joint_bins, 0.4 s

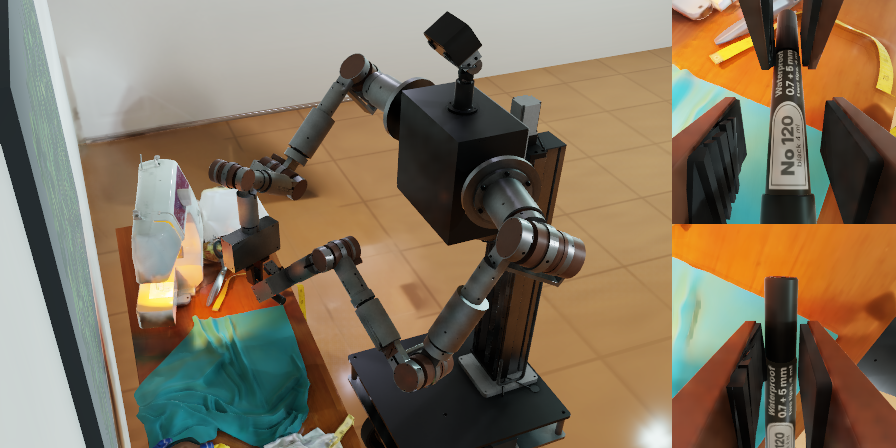R joints -41 98 73 -76 13 123 104, 578 -79 104, -1 3 -100, -92 -38 0, 14. L joints -116 -93 143 -108 -17 76 -7, 559 -28 105, 27 -66 -70, -93 -37 -1, 33. Torso joints 503. Base. Camera 934 1397 1297, -30 -77 -56, -93 36 0

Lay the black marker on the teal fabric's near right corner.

128 128 128 128 128 128 129 0 128 128 128 129 128 127 128 0 128 128 128 128
